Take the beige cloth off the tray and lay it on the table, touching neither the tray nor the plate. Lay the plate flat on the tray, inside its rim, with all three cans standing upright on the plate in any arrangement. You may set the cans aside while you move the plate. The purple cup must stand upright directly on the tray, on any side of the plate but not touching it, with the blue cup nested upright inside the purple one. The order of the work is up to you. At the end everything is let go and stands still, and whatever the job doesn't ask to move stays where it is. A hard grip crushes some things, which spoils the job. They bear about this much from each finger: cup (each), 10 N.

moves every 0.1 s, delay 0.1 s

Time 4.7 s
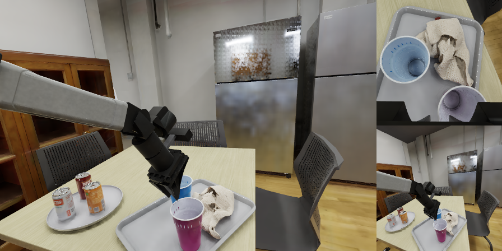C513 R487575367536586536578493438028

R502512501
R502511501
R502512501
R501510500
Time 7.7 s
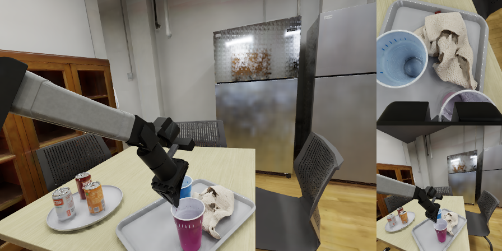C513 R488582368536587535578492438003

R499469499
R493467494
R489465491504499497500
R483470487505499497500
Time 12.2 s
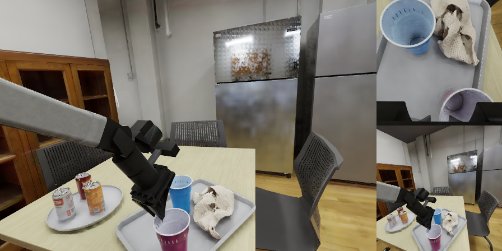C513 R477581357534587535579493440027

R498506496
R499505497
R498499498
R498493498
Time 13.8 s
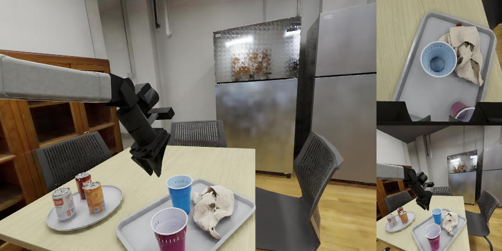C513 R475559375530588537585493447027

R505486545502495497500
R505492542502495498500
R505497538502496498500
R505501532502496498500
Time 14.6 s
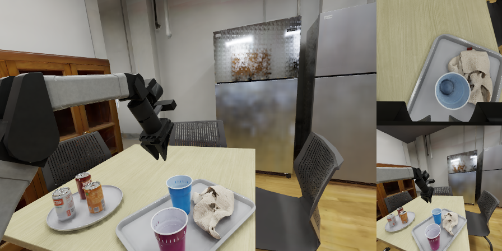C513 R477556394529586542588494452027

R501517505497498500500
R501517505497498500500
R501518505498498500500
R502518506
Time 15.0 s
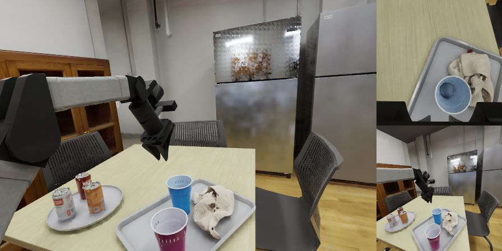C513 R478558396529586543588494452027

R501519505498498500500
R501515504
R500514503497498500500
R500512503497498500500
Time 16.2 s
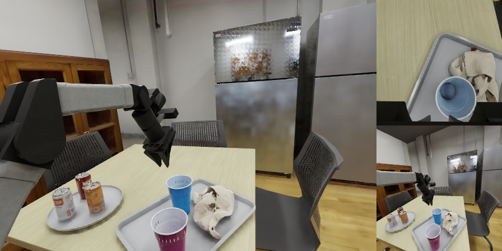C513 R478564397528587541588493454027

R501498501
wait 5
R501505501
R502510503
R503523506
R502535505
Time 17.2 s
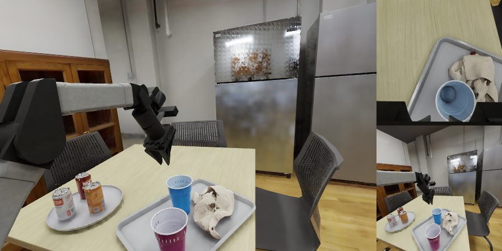C513 R479563399530585544588493454027

R500538499496501502500
R498539496495500502500
R499533497496500502500
R499529498497500501500
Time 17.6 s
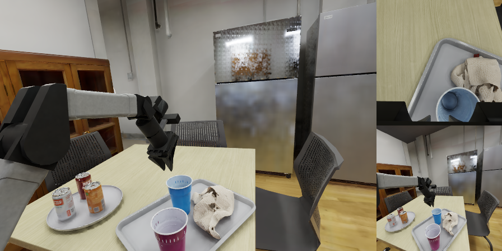C513 R480570401530584544588493454027

R498526497496501502500
R497525495496500502500
R498524496496500502500
R498522496497500501500
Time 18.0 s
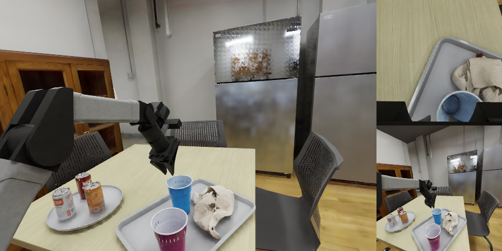C513 R481575403530585544588493454027

R497522496497501501500
R497520494496500502500
R497520494496500502500
R498520495496500502500
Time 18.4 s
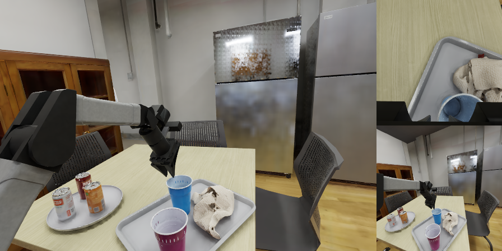C513 R481577403530584544588493454027

R498517495497501501500
R498514494497501501500
R497512494497501501500
R497512493497500501500
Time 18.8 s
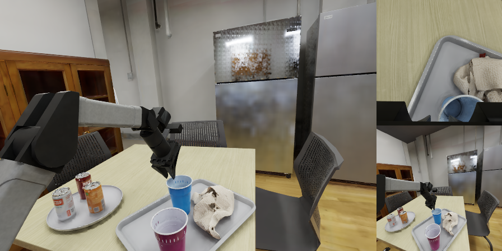C513 R481579404530585544588493454027

R497512493497500501500
R497512493497500501500
R497508494
R499504497
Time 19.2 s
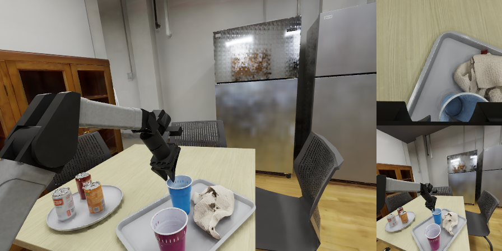C513 R481581402529586542588493454027

hold
hold
hold
hold
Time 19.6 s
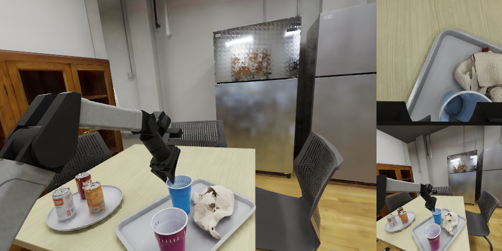C513 R480583402529586541588492454027

R500498500
R500498500
R500498500
R500497501
R500497501
R500497501
R500497501
R500497501
R500497501
R500497501
R500497501
R501497501
R501497501
R501497501501500500479
R501497501501500500479
R501497501500500500492
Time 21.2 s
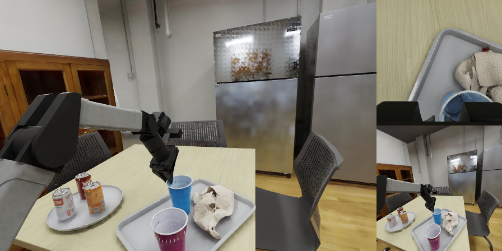C513 R480583402529586541588492454009

R500497501
R501497501
R501498502
R501499502
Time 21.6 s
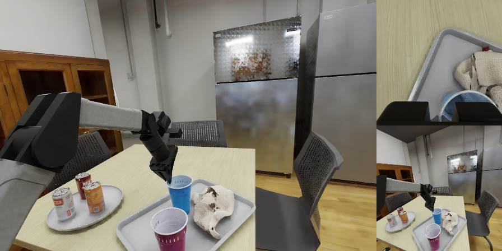C513 R480582401529587541588492454004

R501499501
hold
hold
hold
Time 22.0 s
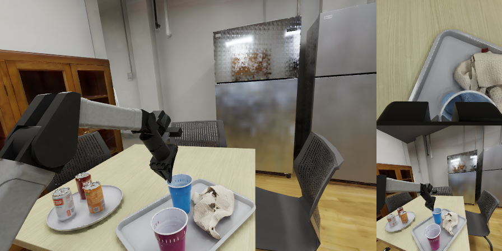C513 R480582402529586542588492454004

R500496500
R500491499
R500476499
R500464498
R501449493502501500500
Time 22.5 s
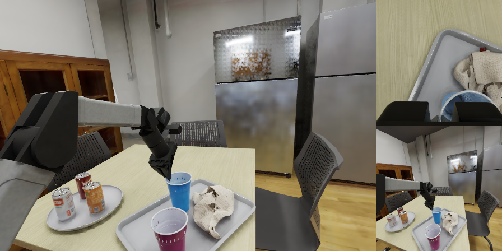C513 R480578401528587540589492454004

R501440488503502499500
R500433482503503499500
R500424480504503498500
R503421474506504497500
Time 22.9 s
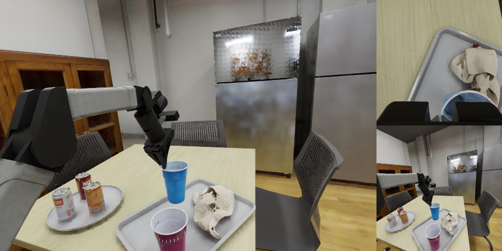C513 R477563396526590536589492455004

R506426467507505497500
R506448459504507498500
R505464457503507499500
R501475454501507500500
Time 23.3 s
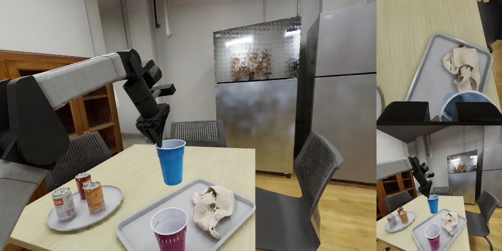C513 R478542386530587538587492451004

R500488467500506501500
R501498467499506501500
R500505463499506501500
R499507454498507501500
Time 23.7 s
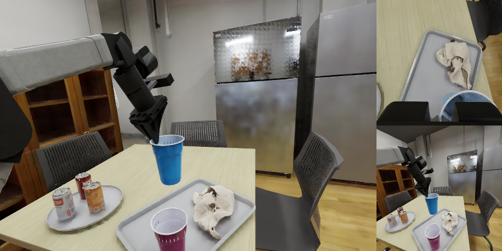C513 R478538375532587538584492447004

R500505455499507501500
R500506461500506500500
R499509468500504500500
R499515478499503501500
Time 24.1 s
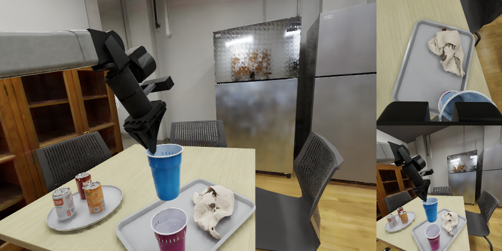C513 R478540363534587535581492442004

R499517486
R499517491
R498515491
R498511492
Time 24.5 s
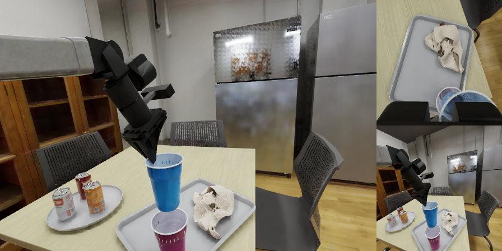C513 R478544360534588534580492441004

R499506492
R499506492
R499508492
R499510492
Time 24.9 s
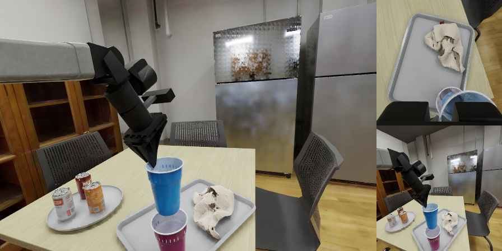C513 R478547360534588534580492441004

R499508492
R499505492
R499502493
R499502493
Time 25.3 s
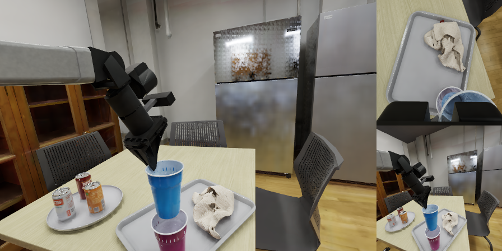C513 R477548360534588534580492441004

R499501494
R499501497
hold
hold
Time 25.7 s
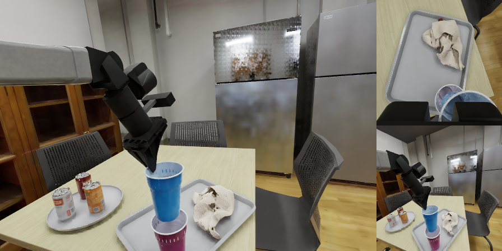C513 R477549358534588534580492440004

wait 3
R499502500501500500500
R499505498503500499500
R499511496504500499500
R498514495504500499500
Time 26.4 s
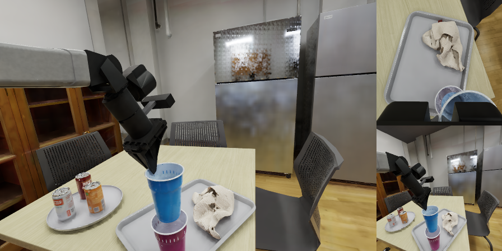C513 R478550358535587536579492440004

R496520495
R495525496
R495528496
R495529496
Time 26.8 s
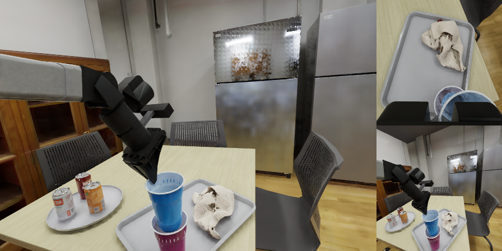C513 R477557357537585538579493439004

R496527496
R497526498
R498525499
R498525499
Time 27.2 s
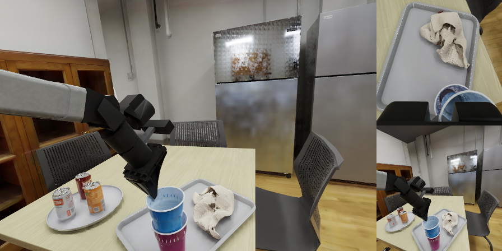C513 R477566356537585538579493439004

R498525499
R498524499
R498520499
R498517499
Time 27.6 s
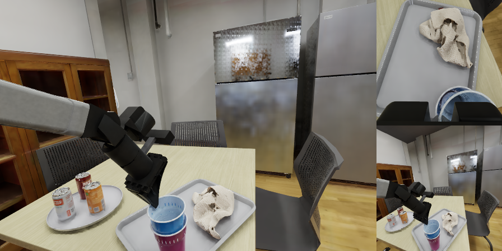C513 R477572356537584539579493439004

R498513499
R498511500
R499510500498499502522
R499510500498499502522
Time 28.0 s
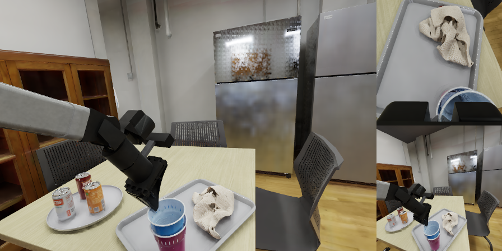C513 R476574356538584539579493439009

R498510500498499502511
R498510499498499502500
R499509500498499502500
R499508500
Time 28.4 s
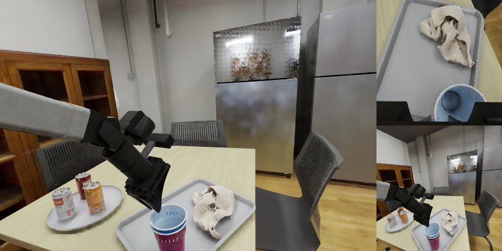C513 R476574356537584540579494439025

R500505500
hold
R500494499
R499488499
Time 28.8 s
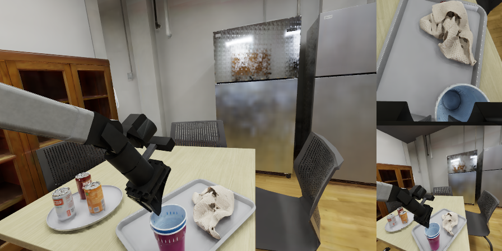C513 R476576356536585539580494440025

R498472498
R500453501
R508443511505500496500
R515440518508500494500
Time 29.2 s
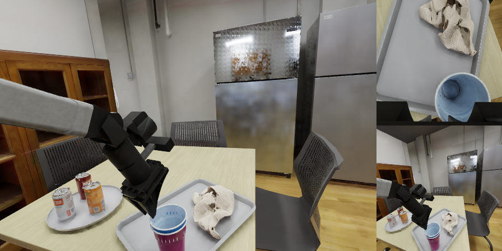C513 R474573352531589533580494440025

R524454525509501494540
R530470530509502495540
R530486529507502497528
R529496529506502498506
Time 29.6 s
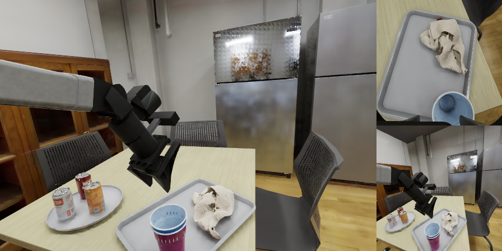C513 R481561359536585539579494439064

R531495531506502497500
R533493534507502497500
R534492535507502497500
R534493535507502497500
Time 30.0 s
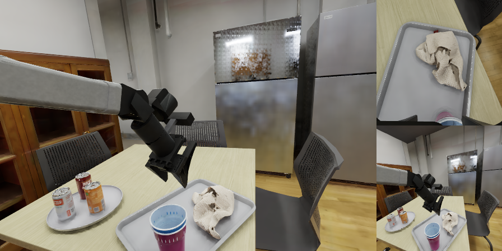C513 R491564368538583541577496437068

R534493535507502497500
R533495535507502497500
R531496533507502497500
R528497529507502497500
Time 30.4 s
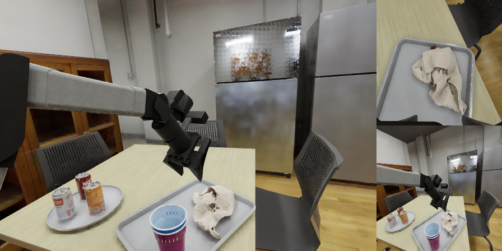C513 R502565378540580544577497436068

R520495522506502498500
R515498517505501498500
R512499515504501498500
R510501514503501499500
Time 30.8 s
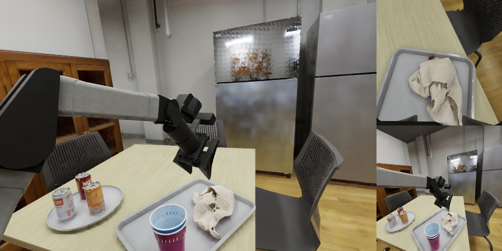C513 R508568384542578547576498435068

R509502512503501499500
R508500511503501499500
R507497510503501499500
R507497509503501499500
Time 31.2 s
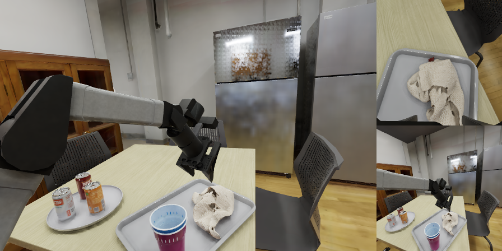C513 R509572386541578547576498435068

R507497509503502499500
R507498509503502499500
R507497508503502499500
R506495507503502498500
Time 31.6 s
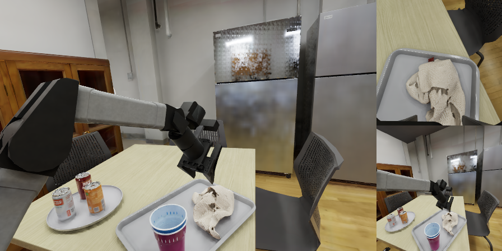C513 R510574386541578547576498435068

R505492507503501498500
R505492506503502499500
R503493505
R504493505
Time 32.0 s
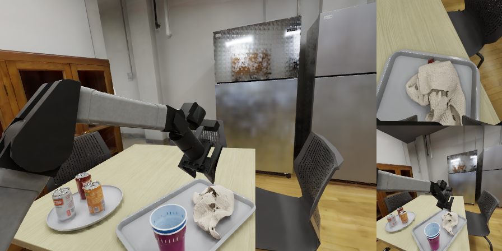C513 R510574387542578547576498435068

R503493504
R503495503
R501498501
hold
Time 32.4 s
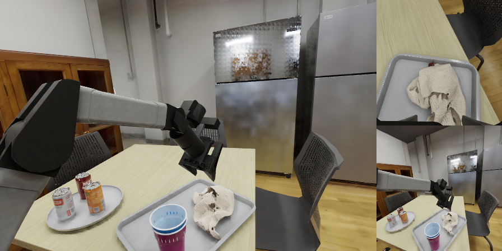C513 R511572388543576548576499434068

hold
hold
R503505503
R506509507
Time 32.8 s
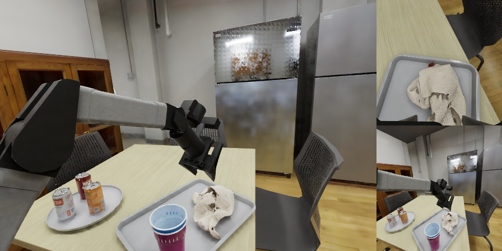C513 R511572388543576549575500434068

R511519514
R515526519
R514524517
R512528516
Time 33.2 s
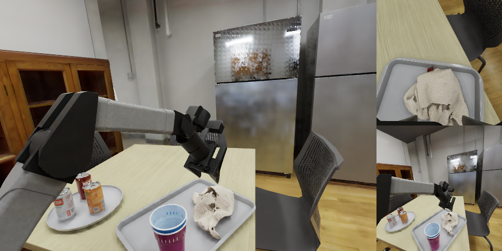C513 R515578393543576548575500434068

R512529516
R513530517
R508535511
R503534505
